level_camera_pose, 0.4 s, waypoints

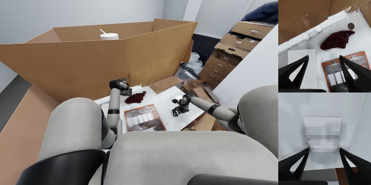R 366 678 364, 0 100 1, 93 0 37, 89. L -131 514 474, -1 87 48, 100 1 0, 89. Base. Camera 693, -1 72 69, 100 1 0
R591670341500600501593500537089 L467629368499587548600501500089 B500500500

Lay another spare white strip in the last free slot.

R591670341500600501593500537068 L467629368499587549600501500089
